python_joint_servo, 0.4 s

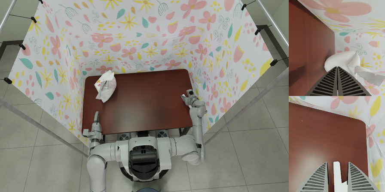R joints -94 -20 18 -124 -21 -65 50, 539 -399 44, 70 7 -71, 24 -96 14, 48. L joints 136 5 -20 -120 -105 13 -11, 418 358 76, 99 2 -13, 13 1 99, 0. Camera -199 -3 1386, 49 -2 -87, -8 -100 -2
right.servo_j([-1.638, -0.352, 0.322, -2.167, -0.367, -1.128, 0.878])
right.gripper.move(0.048)
left.servo_j([2.371, 0.087, -0.341, -2.096, -1.831, 0.221, -0.193])
left.gripper.move(0.000)

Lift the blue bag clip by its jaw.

right.servo_j([-1.619, -0.312, 0.315, -2.138, -0.418, -1.095, 0.897])
right.gripper.move(0.042)
